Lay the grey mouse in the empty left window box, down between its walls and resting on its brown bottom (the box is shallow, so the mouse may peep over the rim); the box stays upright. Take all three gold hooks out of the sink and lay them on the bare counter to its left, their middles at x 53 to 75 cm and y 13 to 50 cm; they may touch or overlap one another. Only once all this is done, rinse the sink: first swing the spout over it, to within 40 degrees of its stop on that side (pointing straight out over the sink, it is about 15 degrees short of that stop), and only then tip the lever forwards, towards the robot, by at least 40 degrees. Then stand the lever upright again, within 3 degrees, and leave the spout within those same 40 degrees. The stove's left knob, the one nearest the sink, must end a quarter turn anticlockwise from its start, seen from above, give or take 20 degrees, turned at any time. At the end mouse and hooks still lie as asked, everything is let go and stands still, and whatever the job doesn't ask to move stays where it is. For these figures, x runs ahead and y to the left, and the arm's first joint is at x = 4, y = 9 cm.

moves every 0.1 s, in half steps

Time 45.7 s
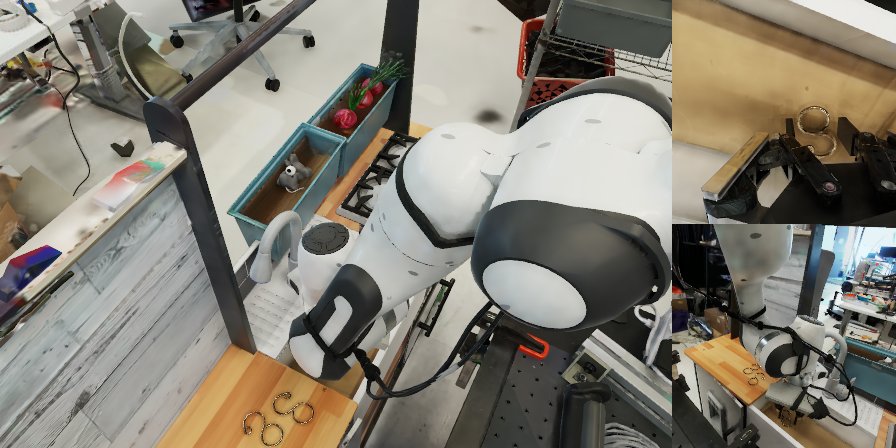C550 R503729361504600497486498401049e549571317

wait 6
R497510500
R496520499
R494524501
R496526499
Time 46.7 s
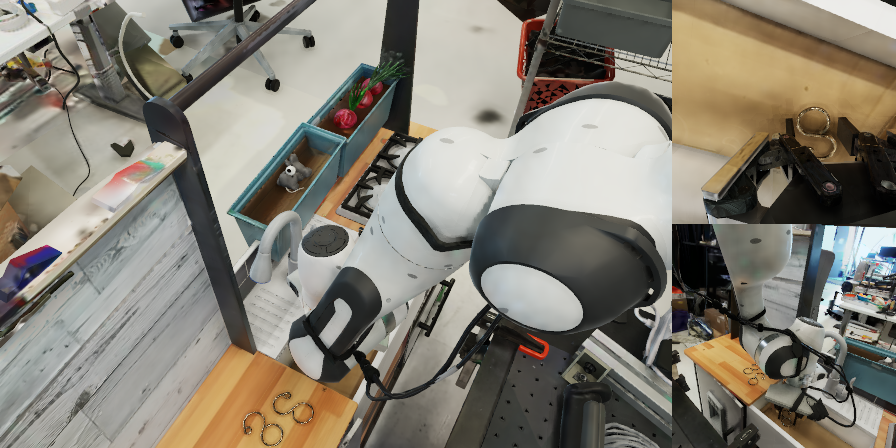C550 R502731360504600497486497401049e549573317

R496524502
R496522502
R496520502
R499522502
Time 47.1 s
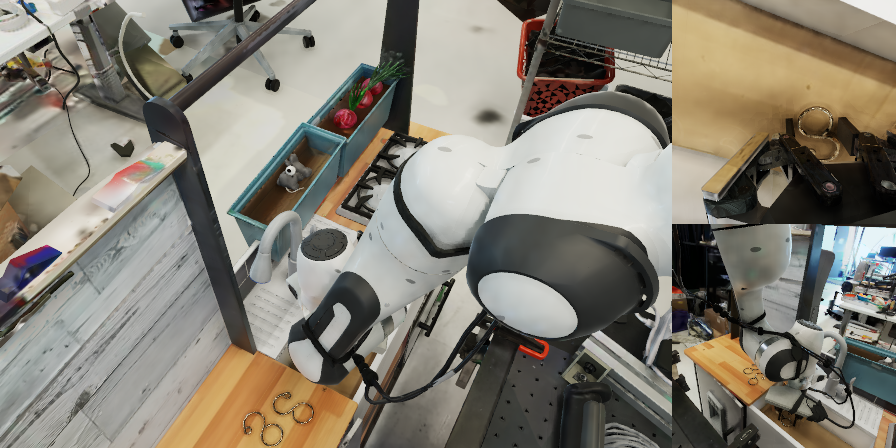C550 R502733360504600497486497401049e549575317

R502522501500502497460
R503522500500502497460
R506522499501502498460
R510524500501502498465
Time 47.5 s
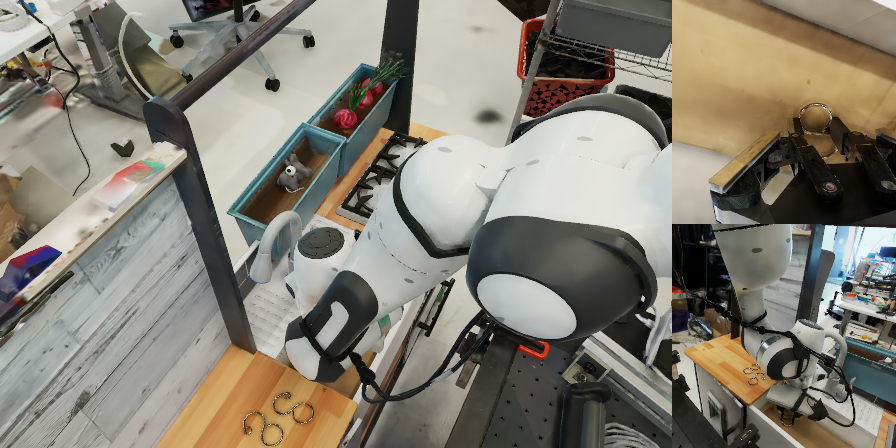C550 R501733361504600496486497401034e549575317

R514496498501502498466
R515468496501502498466
R517424493501502498466
R519382491502502501490
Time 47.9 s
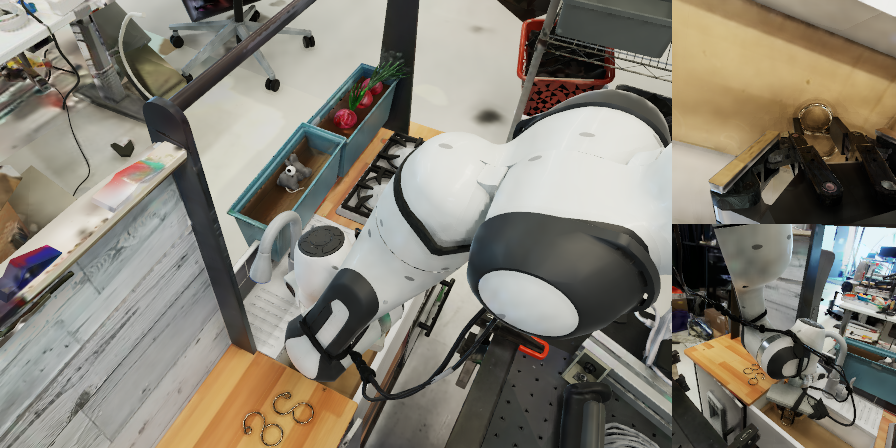C550 R501730361504600496486497401034e549572317

R516342485
R515320479504500505490
R520358475
R515374439502500504490
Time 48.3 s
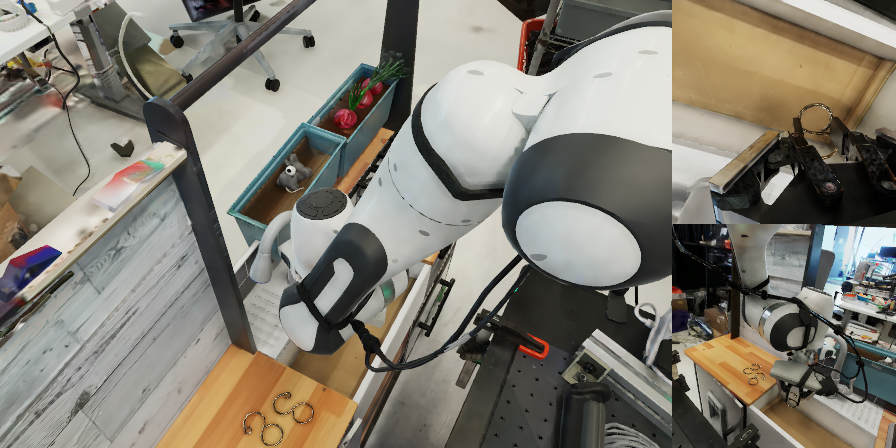C550 R499711361501600497486497401034e551556315

R506390410502500504490
R496418390
R489440386504502505490
R487458389505506506490
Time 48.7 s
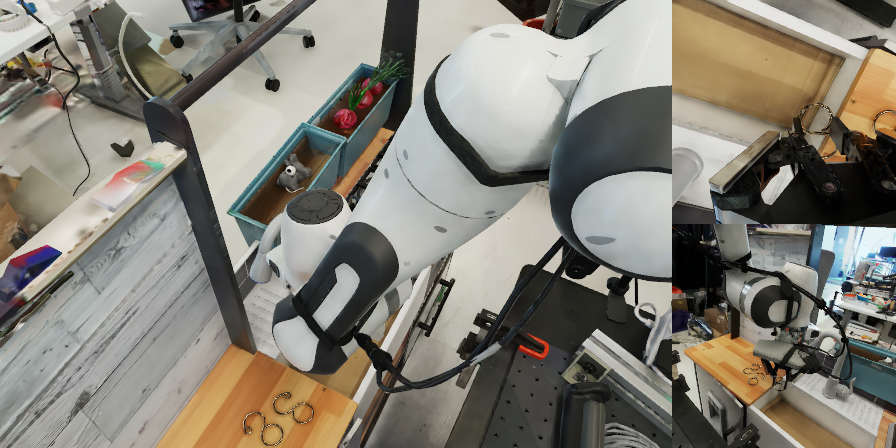C550 R495701348499600497489497401034e552545309

R496472420506508505490
R499478427505508504490
R494478426505508504490
R487478419505508506490
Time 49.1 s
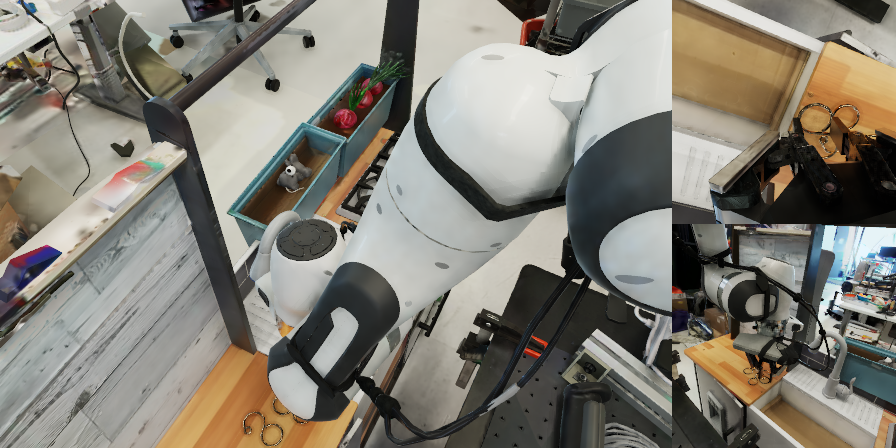C550 R492700336497600498489497401034e550543302

R491476434505508506490
R489476427504508505490
R488476425504508505490
R484476417505508506490
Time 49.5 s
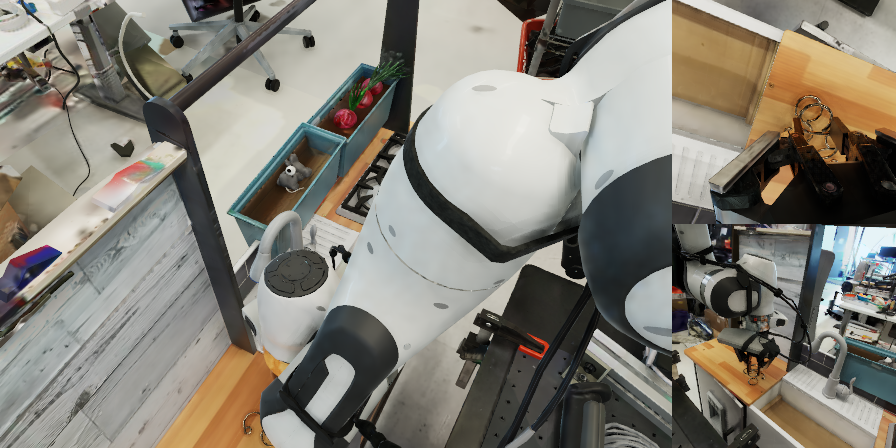C550 R487700325495600498489498401034e548542297

R491478434504508505490
R491488437504508505490
R493496445504508505490
R492502450504508505490
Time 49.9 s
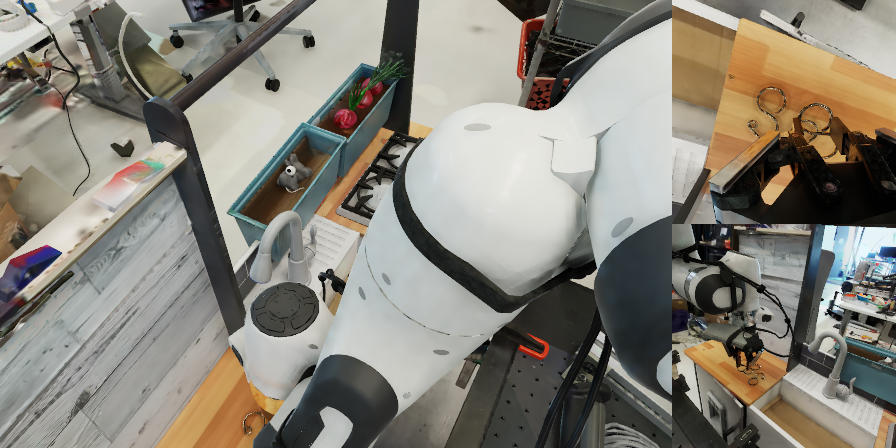C550 R484700315494600498489498401034e546542291

R496504458505508504490
R498514469505508504490
R500520480505508504490
R503524490505508504490
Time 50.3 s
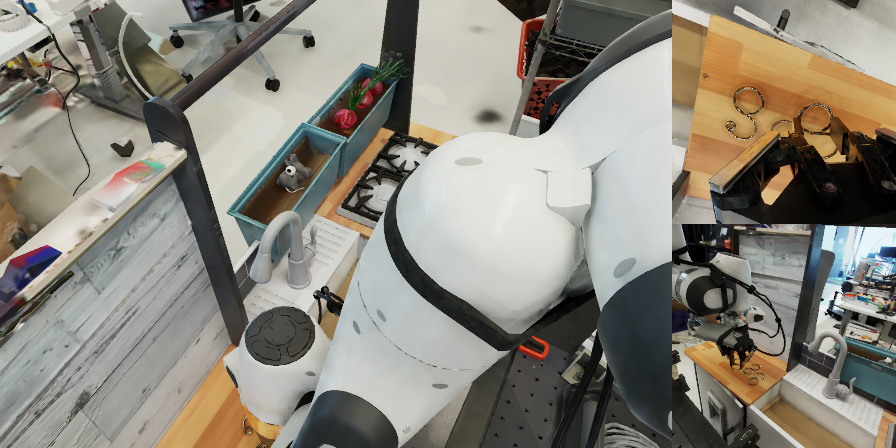C550 R483701309493600499489498401034e545543288

R499524494505508504490
R495522496505506504490
R492518494505506504490
R491518496503506502490
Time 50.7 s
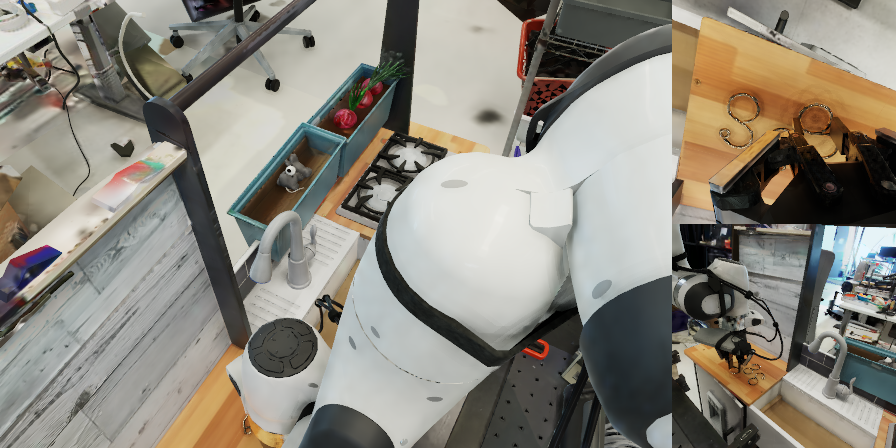C550 R483705308493600499489498401034e544545288

R491520499503508502490
R493514500502508504490
R494510501504508505490
R494504501504508505490
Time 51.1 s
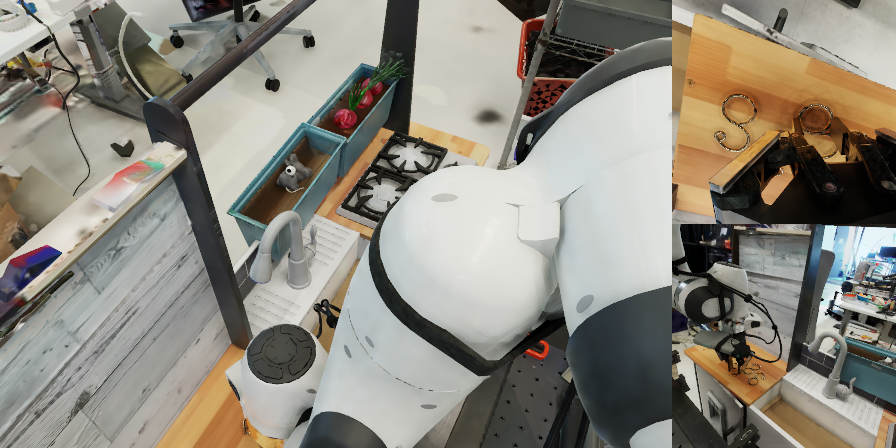C550 R483706308493600499489498401034e543547288

R496502502502506504490
R496500502503506502490
R496500502503506502490
R496500502503506502490
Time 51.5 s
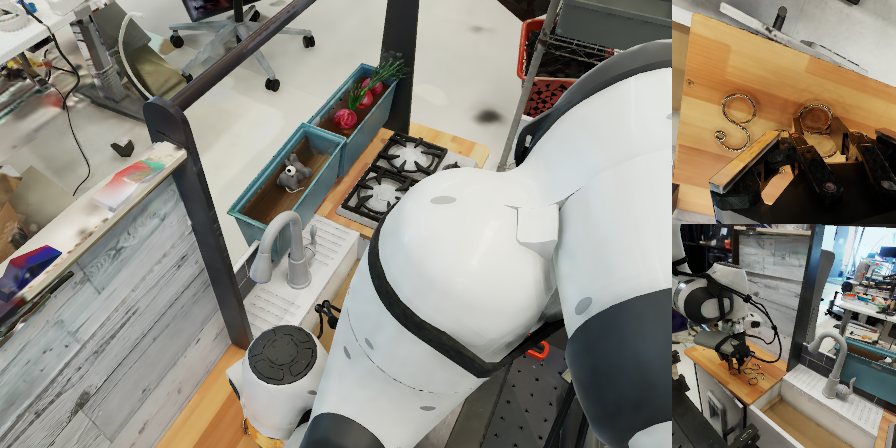C550 R482706308492600500487499401034e543547288

hold
hold
R502500504
R504500505
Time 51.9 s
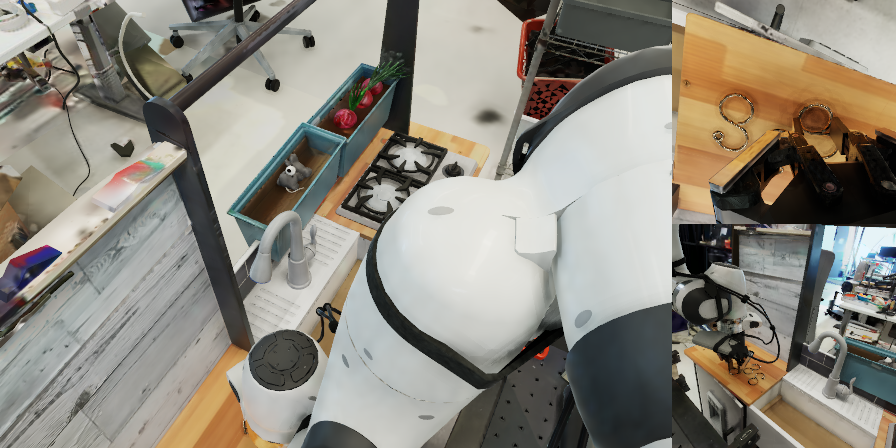C550 R482707307492600501486499401034e543548287

R504500505
hold
hold
hold
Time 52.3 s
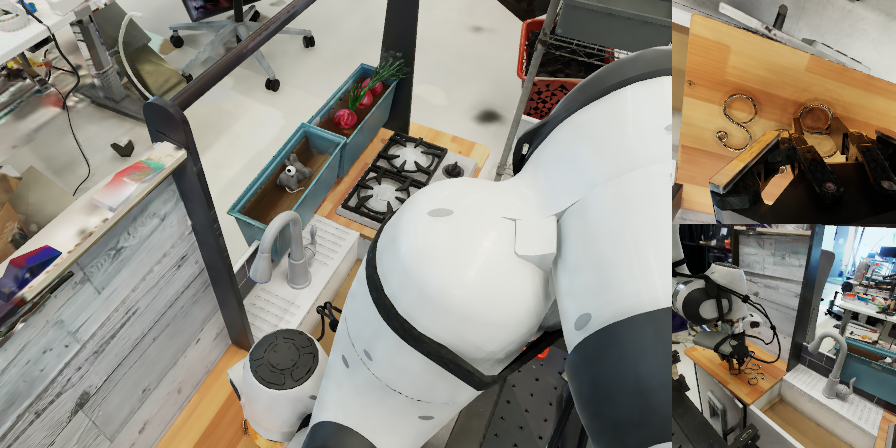C550 R482707308492600501486500401034e543548287

hold
hold
R501500498500500500514
R501502498500500500512
R501504498500500500512
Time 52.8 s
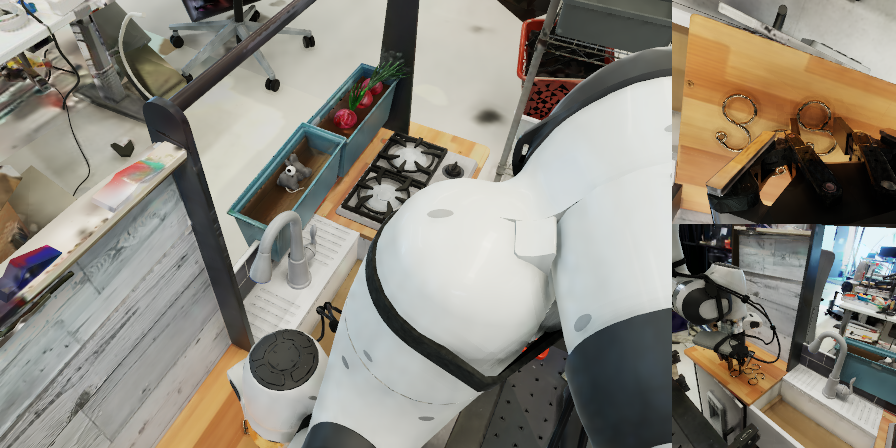C550 R482707308492600501486500401043e543548287

R500504500500500500506
R500476500
R499446502
R504402515499502502500
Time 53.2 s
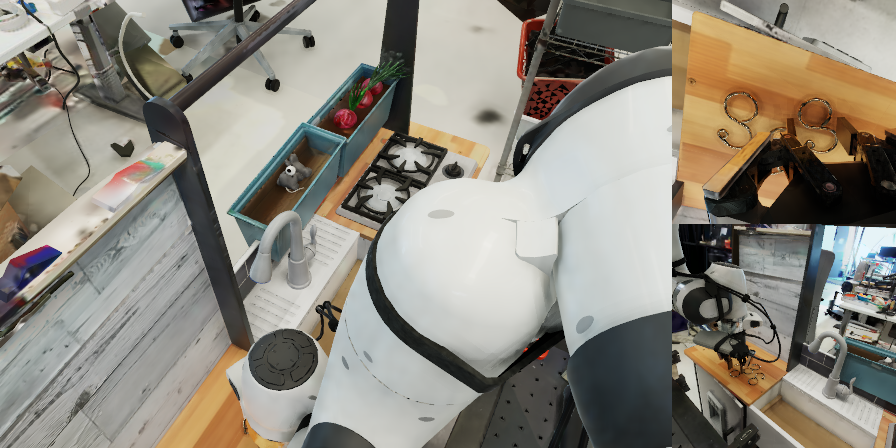C550 R481705309491600502486501401047e544546286

R512366528498504503500
R531346550498510503460
R546342566496512505460
R556346576495514506460
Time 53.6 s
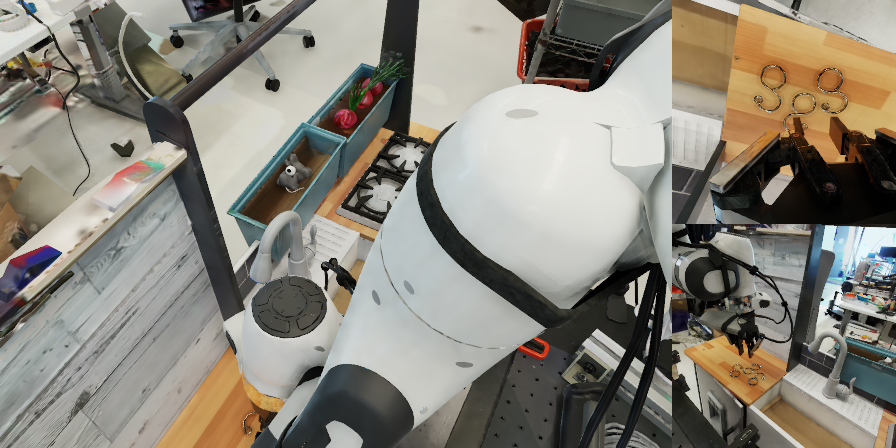C550 R480687318486599505480502402029e550534287

R562354582494514505467
R562360582494512505477
R557362581495510506487
R545370585494510508500
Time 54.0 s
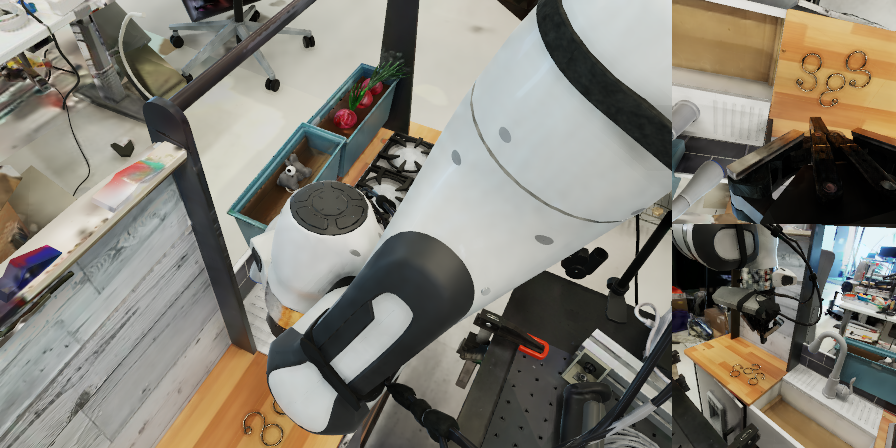C550 R485668334481598507471501404000e561521292

R534378589496512509500
R518402587494510508500
R506424581495508506500
R493442574495506506500
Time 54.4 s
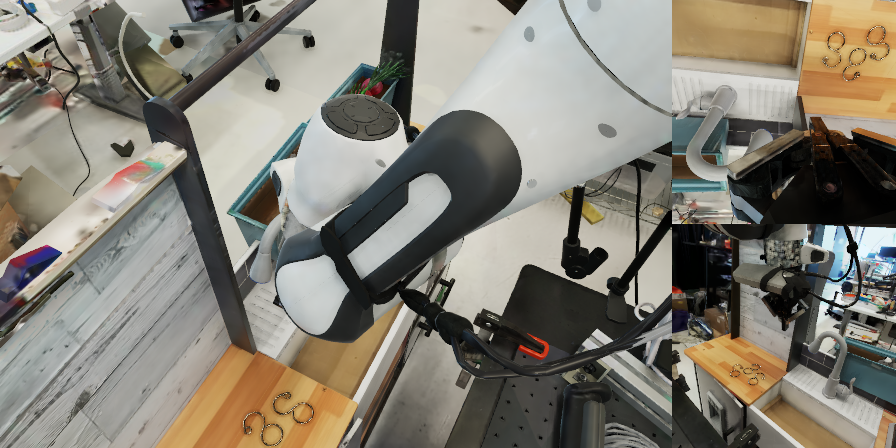C550 R487654349476597509463499407000e570514295

R490462552
R478472554495502504500
R470478562496502505500
R459480577496502505500
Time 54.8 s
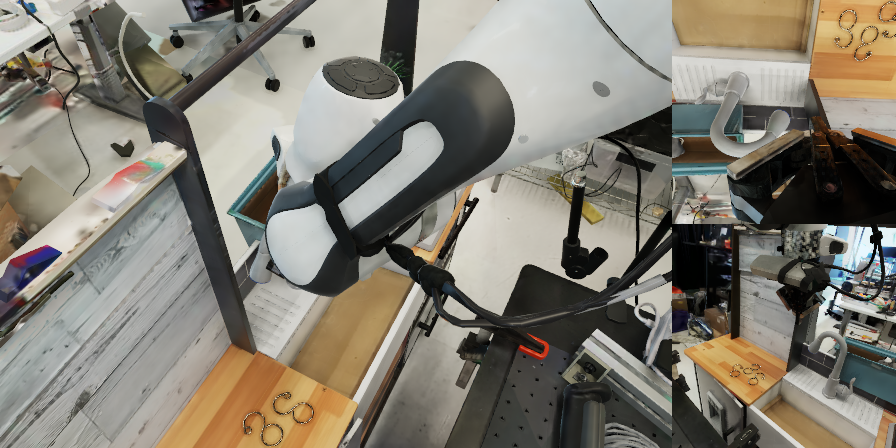C550 R484649357473596510459498409000e571515297

R467490565
R464496570498502503500
R459498574498502503500
R452498584496504505500
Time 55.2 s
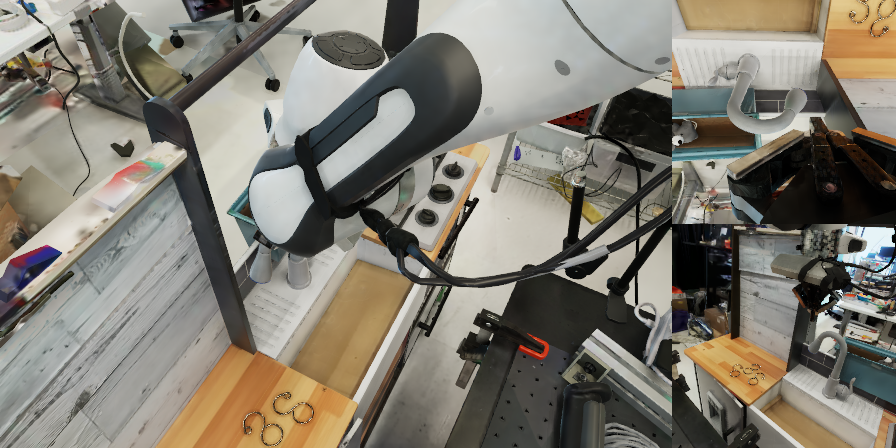C550 R479647367471595511456497410000e569518301

R461498568
R457506573496504505500
R455512576496504505500
R455514571496504505500
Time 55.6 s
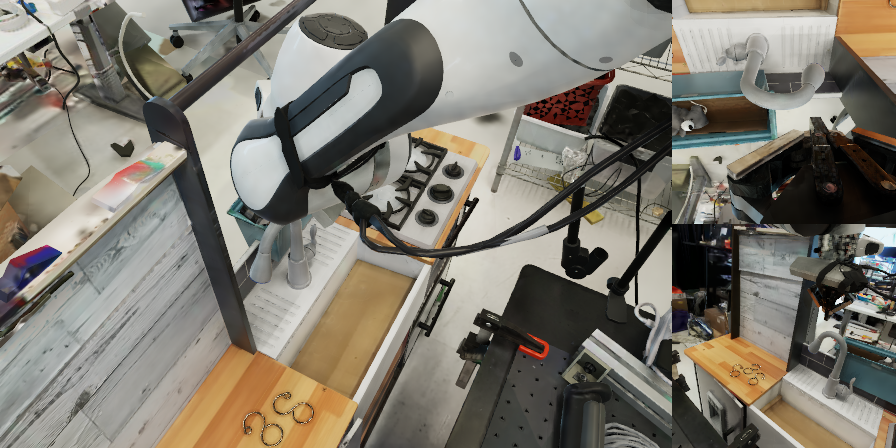C550 R474647377469594513453496412000e565523305

R463538557
R471560543
R477572528
R480576517
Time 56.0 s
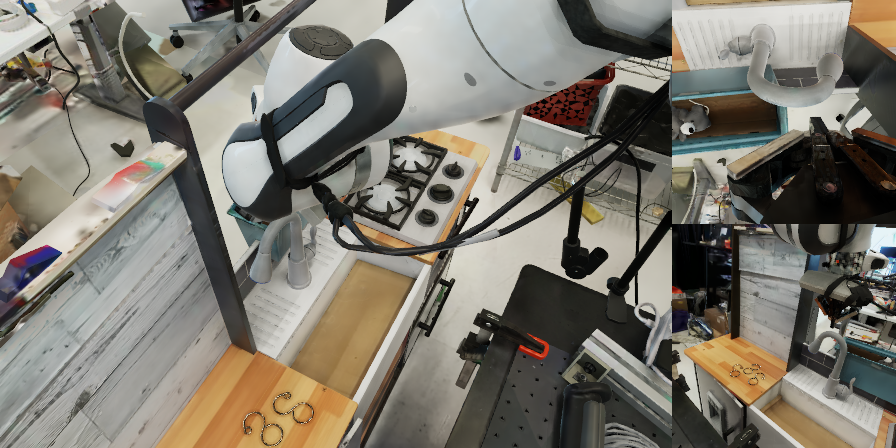C550 R471655382469594513451495413000e561530309

R499550504
R518526496499494504500
R535504486499494504500
R550494475
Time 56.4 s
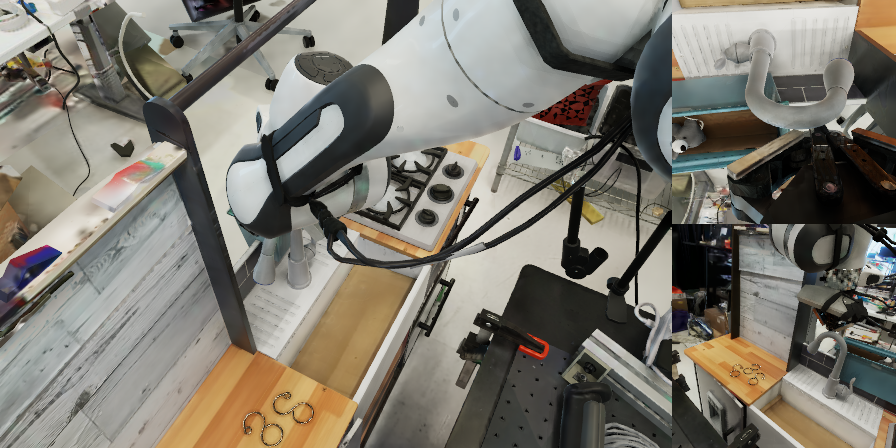C550 R473661382468594513451495413000e560533311

R564488470
R575484465
R580480472
R584480480
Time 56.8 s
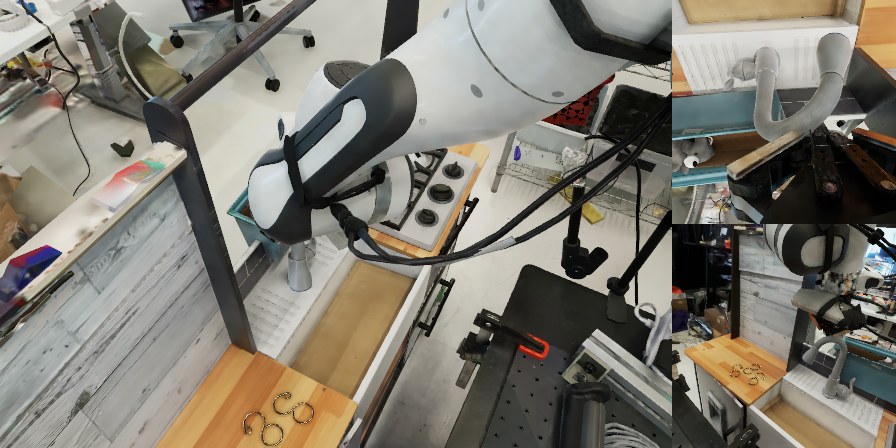C550 R480662380468594513451495413000e564529312

R581480490
R578480498
R558450498
R538422495
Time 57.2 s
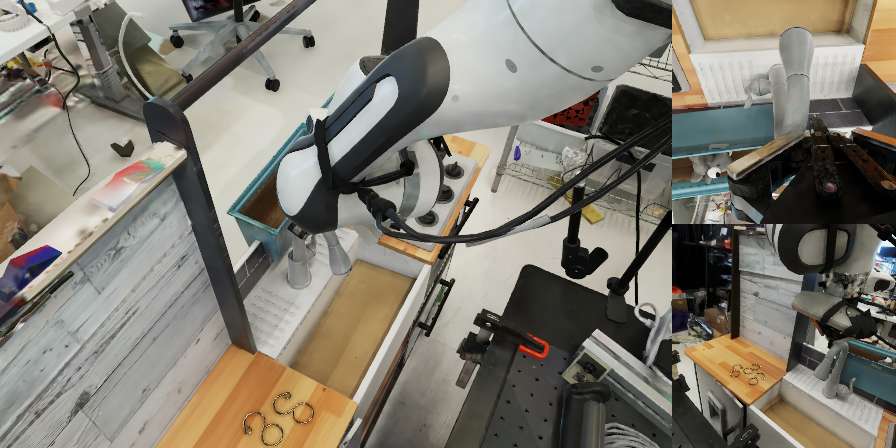C550 R489661381468594512451495413000e569525313

R535414513496496505500
R542418531494494508500
R551436542491494509500
R556468556489494512500
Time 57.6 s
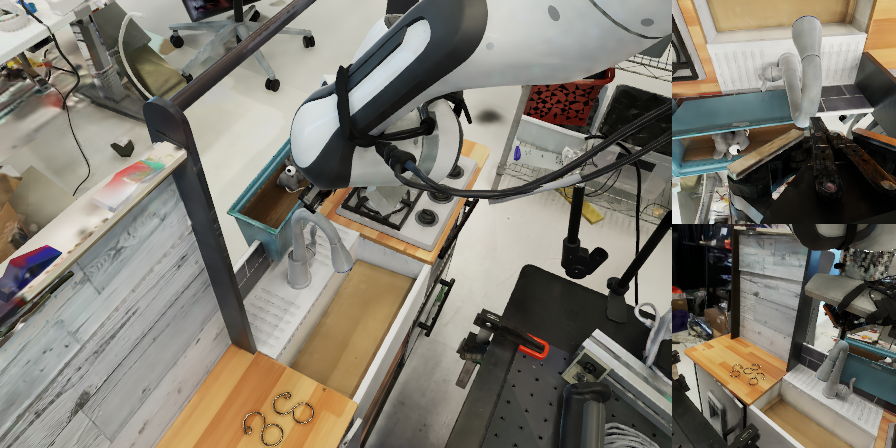C550 R492652386465593513450493413000e574520313

R551492562487494515500
R542508568484494518500
R523508554488494516500
R498532543486496522500
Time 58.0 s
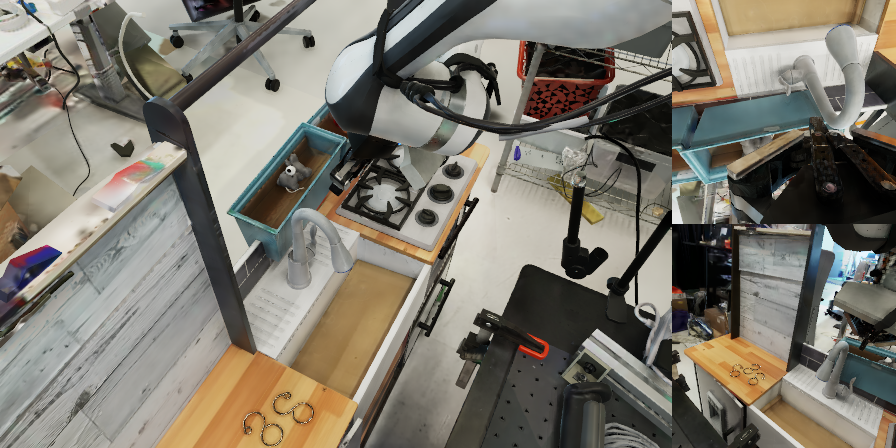C550 R502652397459591507450484415000e581522321

R478556531483496527500
R468572526482496531500
R462584529482498531500
R455584531485498531500
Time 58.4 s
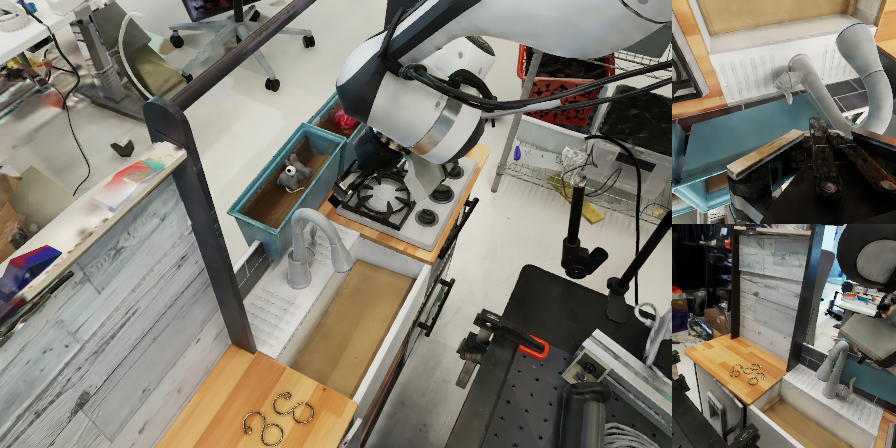C550 R501663399449586500452471417000e584530331

R450574531486498529500
R446558530491498523500
R445542532495498516500
R449526530499498512500
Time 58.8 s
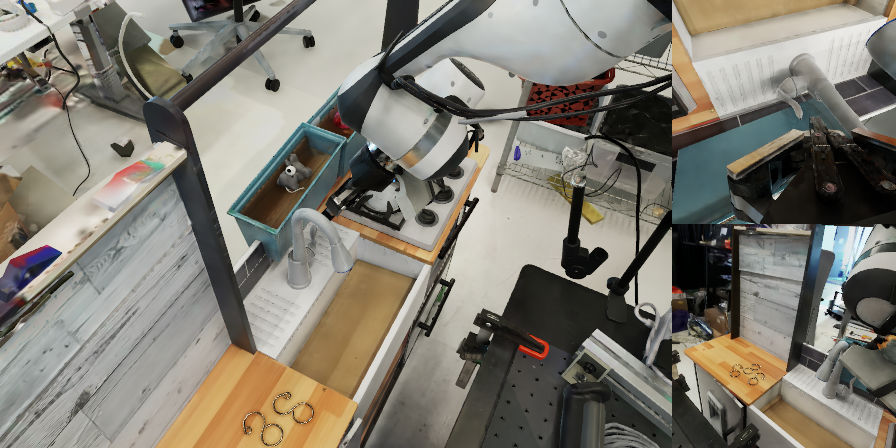C550 R497675401443582496453464420000e584542339

R454514526502496511500
R459508522501496508500
R465504521501496508500
R469502522502496507500
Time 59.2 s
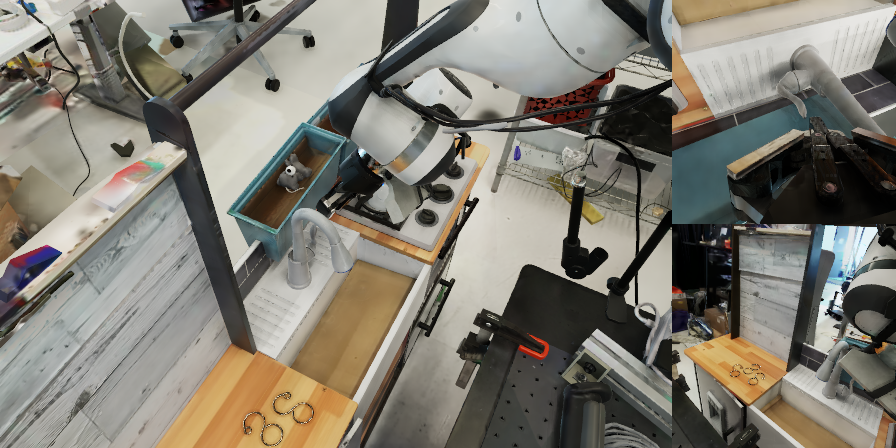C550 R493678402441581496453463420000e583547340

R472502522501496506500
R476504520501496506500
R478506516502494504500
R484506515500494503500
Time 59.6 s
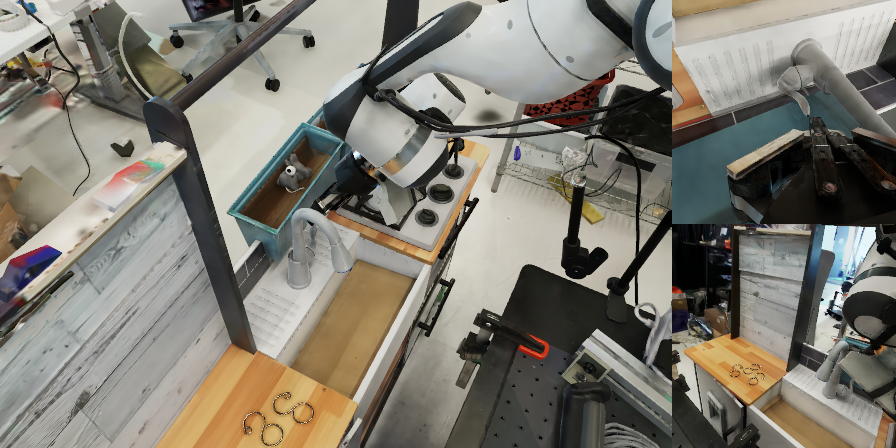C550 R490680404440580497454463420000e581550341

R487502515500494503500
R491498513
R493494512
R495492511
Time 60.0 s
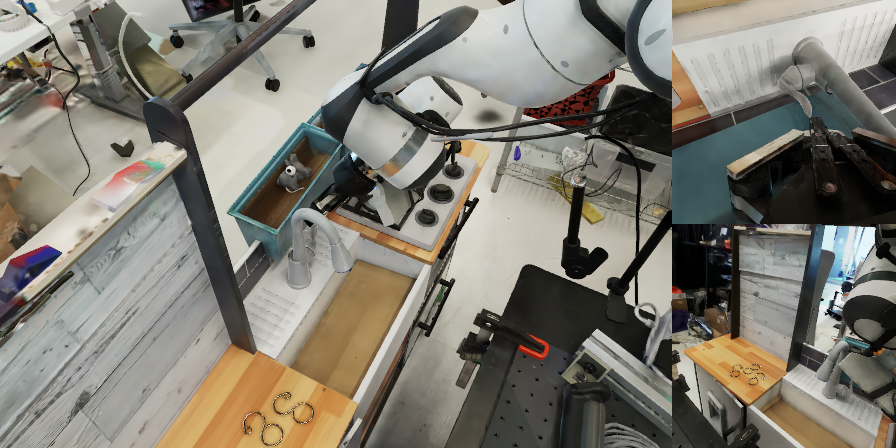C550 R489680404440580497454462419000e581551341

R495492511
R496494509
R498496506
hold
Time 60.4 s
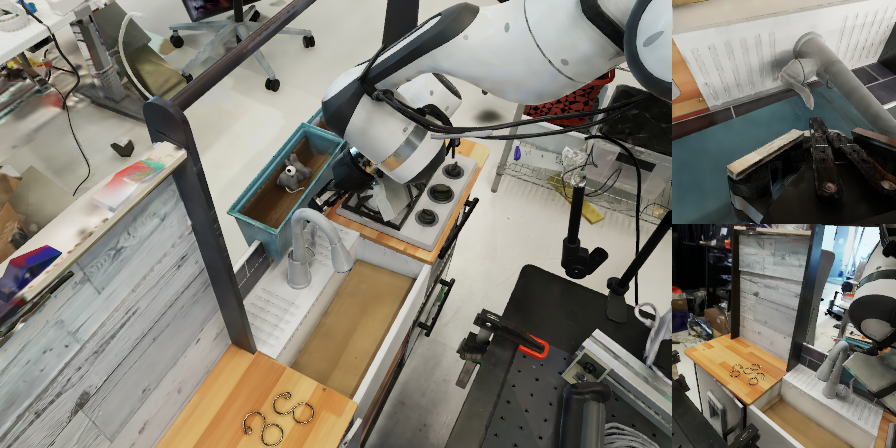C550 R489679405440580496456462418000e581551341

hold
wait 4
R498506499
R497514500
R497522500
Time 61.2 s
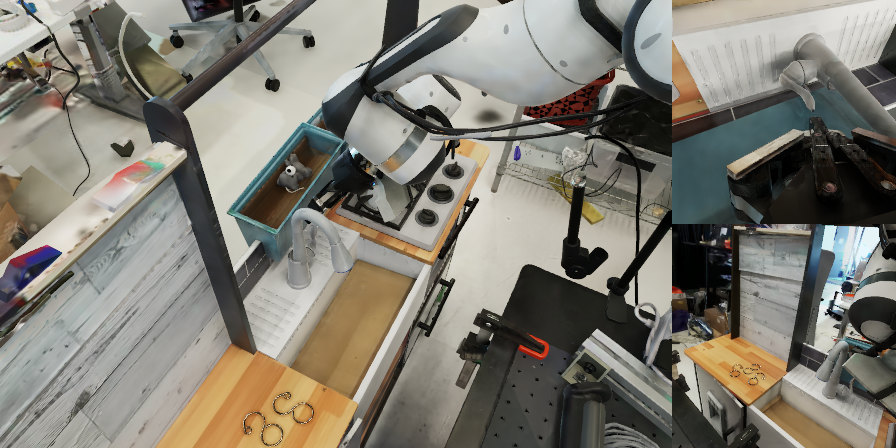C550 R489680405440580495456462418000e581552342

R497526500
R500524500
R500520500
R508512496
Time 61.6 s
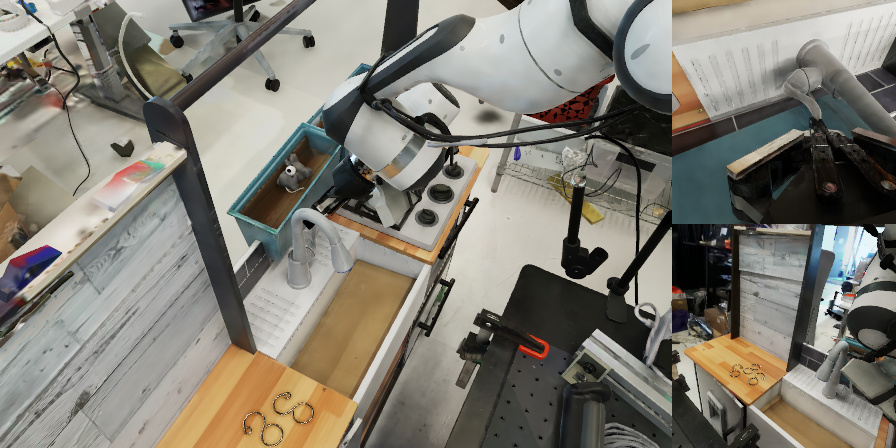C550 R489684405440580495456461419000e581554342

R515508493
R523506489
R529506484501498498500
R532508479
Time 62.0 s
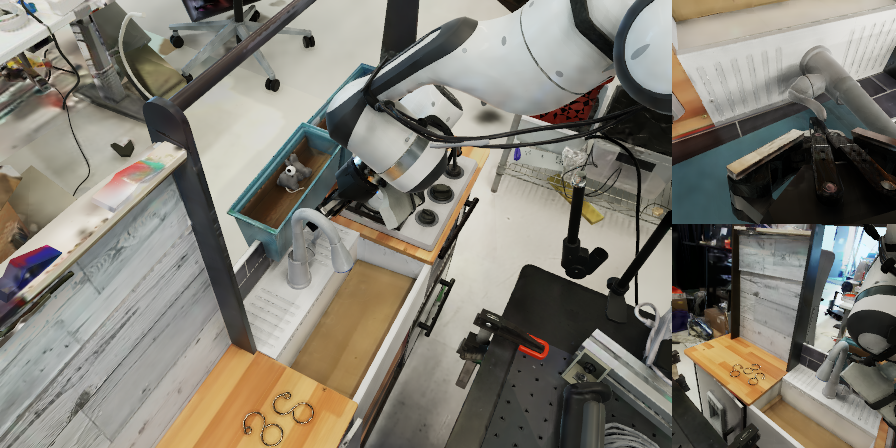C550 R491685405440580494456461419000e581555343

R532508476501498496500
R530506475
R525502479
R524500480502496497500
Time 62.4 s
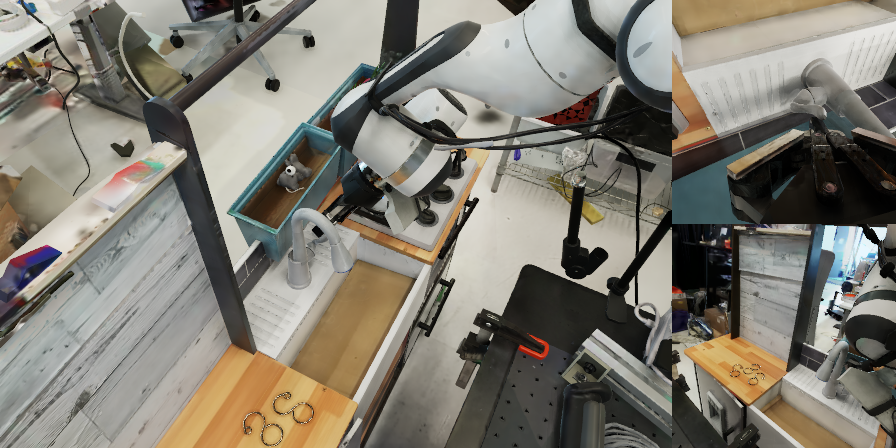C550 R493688403441581493456461420000e582555343

R526502482
R526504482502496497500
R526502482502496497500
R525502483
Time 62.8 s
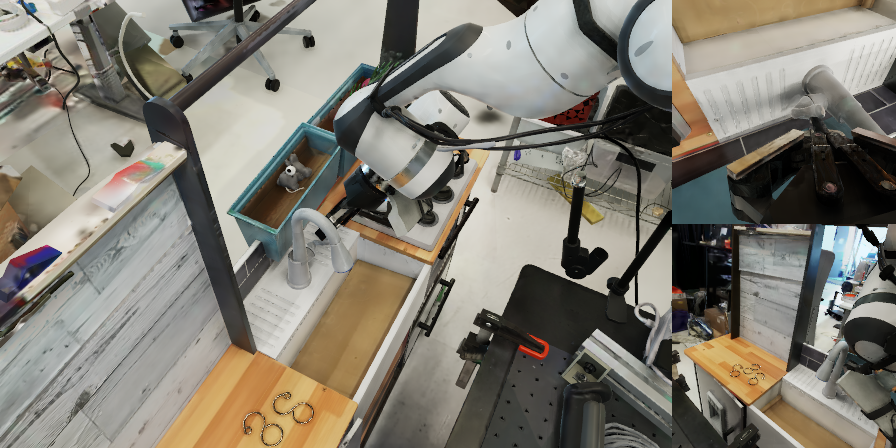C550 R495689402442581492456460420000e583555343

R522500484
R519498487
R517498487
R515496489
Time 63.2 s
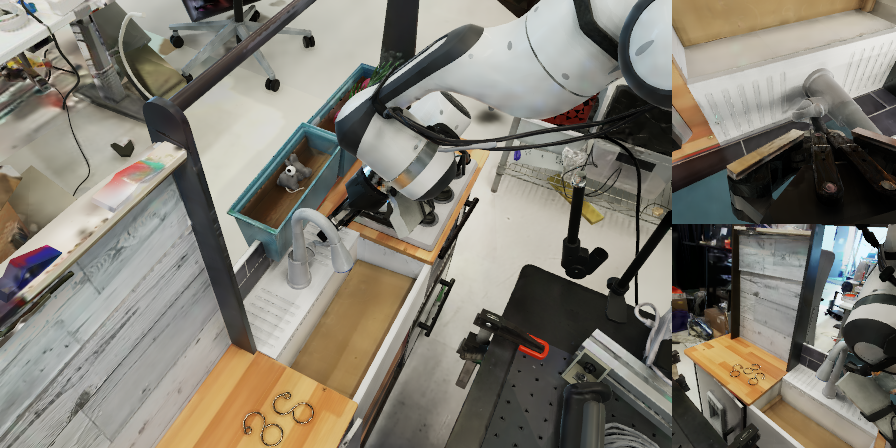C550 R496689402442581492456460420000e583555344

R515496489
R515496489
R514494491
R510492493
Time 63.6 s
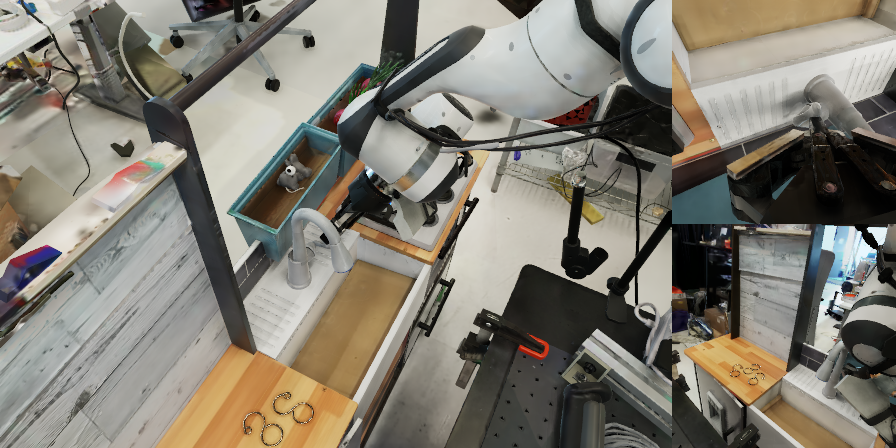C550 R497690401443582492457462418000e583554344

R505490494
R500490497
R497492498
R494496501
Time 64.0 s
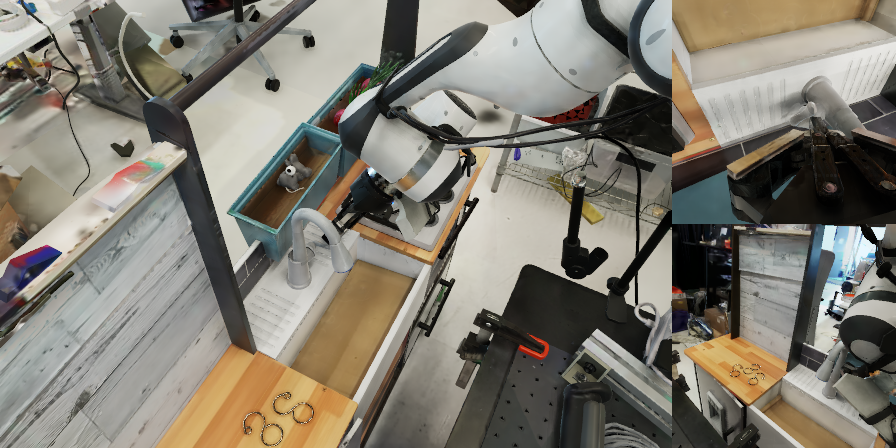C550 R498689400443582492457462418000e584553343

R496498502
hold
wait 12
R517490487
R533478475
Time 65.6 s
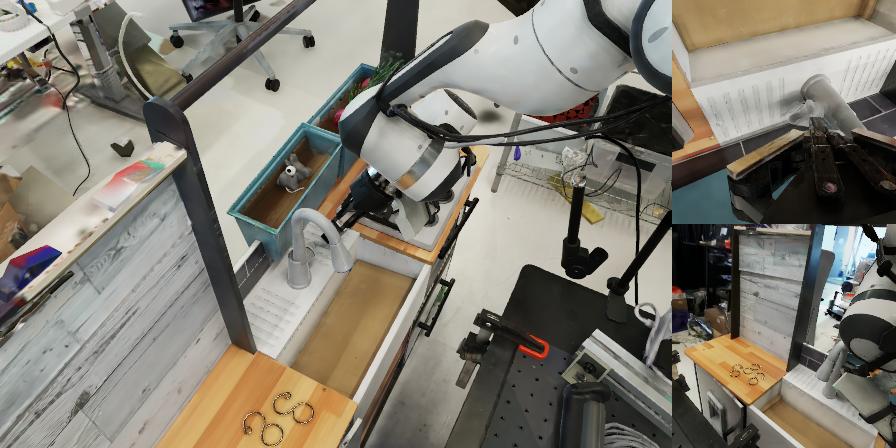C550 R498688400442581493456462418000e585552343

R557482460
R578486448
R582506446
R576524446
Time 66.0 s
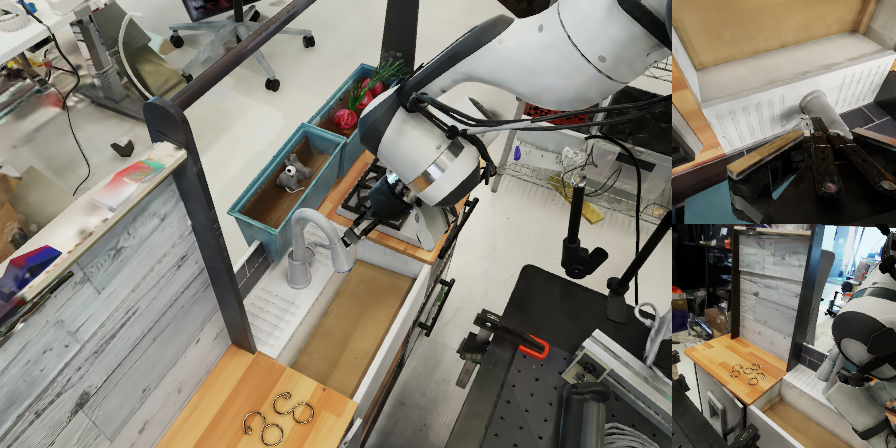C550 R506689395442581493456462419000e590549345

R551540460
R524548473
R494542491
R472536504
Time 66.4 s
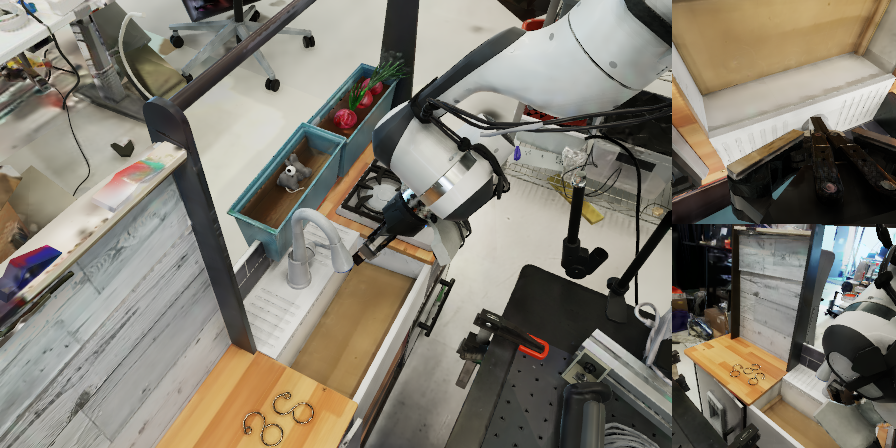C550 R511694391442581492457461419000e593551346

R457518518
R449504530
R449486532
R453474530
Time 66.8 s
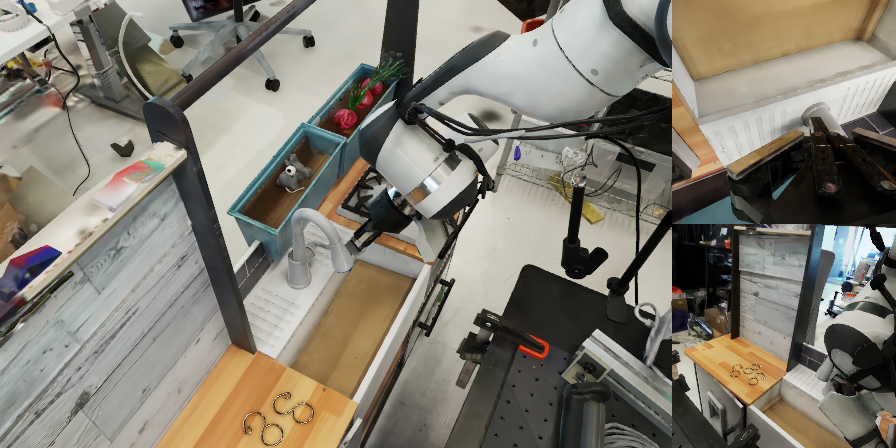C550 R504693394441581494457462418000e589553346

R456472527
R460470525
R466474522496500495500
R473480520496498495500
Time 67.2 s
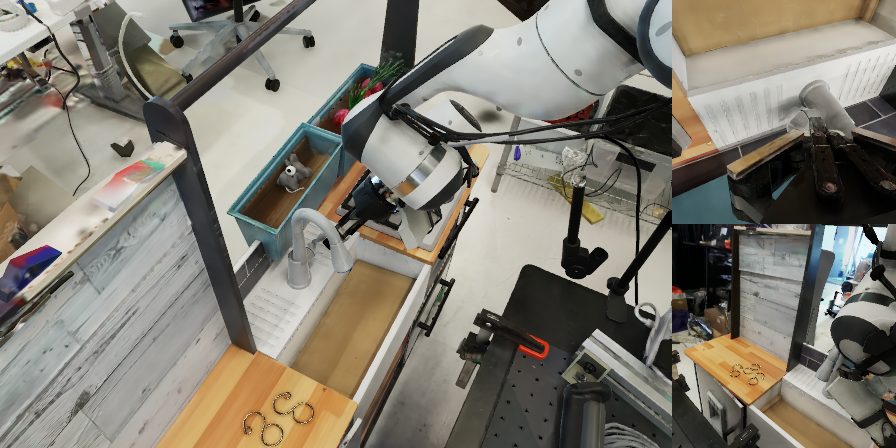C550 R498690398441581494456463418000e585553344

R479484515496498495500
R485488511496498495500
R487492508496498495500
R487496508496498495500
